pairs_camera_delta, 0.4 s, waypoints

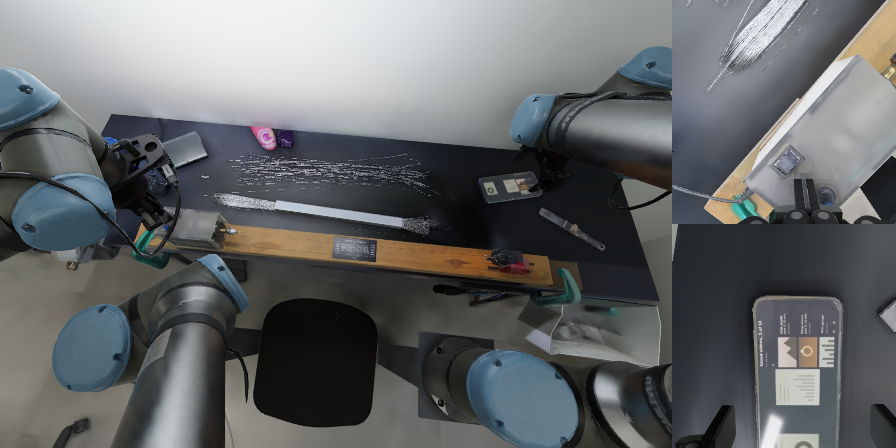R 480 -124 709, -1 37 93, 16 92 -37, 87. L -352 -13 575, -1 38 93, 59 75 -30, 0. Camera 671, 1 -38 -93

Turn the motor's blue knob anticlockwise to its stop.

R: position x=+0 y=+0 z=+0 rotation rx=-0.1 ry=+0.0 rz=-0.1 grip=+1 | L: position x=+0 y=+5 z=-2 rotation rx=+0.1 ry=+0.1 rz=+0.0 grip=+1
